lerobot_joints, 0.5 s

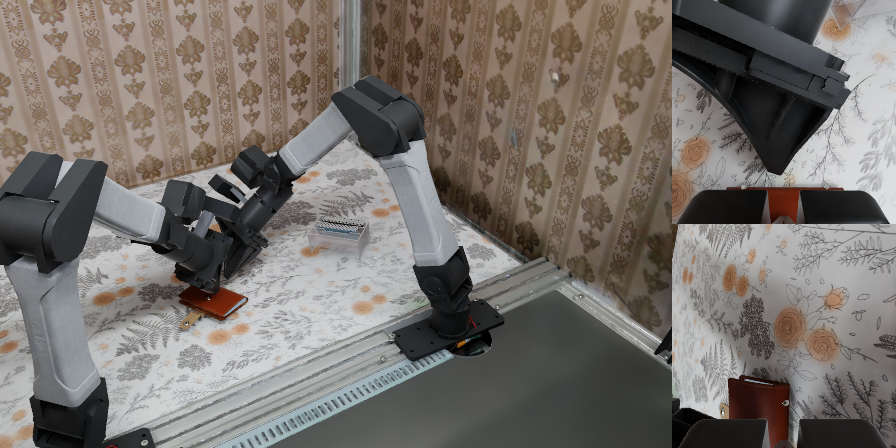R joints 27 115 69 -17 -43 14, 295 -16 31, -1 76 -65, 40 -59 -70, 0. L joints -44 97 51 -4 9 11, 265 26 25, 34 -55 -76, -85 -53 0, 0. Camera -630 252 762, 74 -39 -55, -47 -88 0
{"right_j1.pos": 27.0, "right_j2.pos": 115.1, "right_j3.pos": 69.2, "right_j4.pos": -16.5, "right_j5.pos": -43.0, "right_j6.pos": 14.5, "right_grip.pos": 0, "left_j1.pos": -43.8, "left_j2.pos": 96.8, "left_j3.pos": 50.6, "left_j4.pos": -4.2, "left_j5.pos": 9.1, "left_j6.pos": 11.0, "left_grip.pos": 0}

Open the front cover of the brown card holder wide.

{"right_j1.pos": 27.2, "right_j2.pos": 118.1, "right_j3.pos": 68.9, "right_j4.pos": -15.9, "right_j5.pos": -43.3, "right_j6.pos": 15.0, "right_grip.pos": 0, "left_j1.pos": -43.7, "left_j2.pos": 97.3, "left_j3.pos": 50.9, "left_j4.pos": -5.0, "left_j5.pos": 9.3, "left_j6.pos": 11.0, "left_grip.pos": 0}
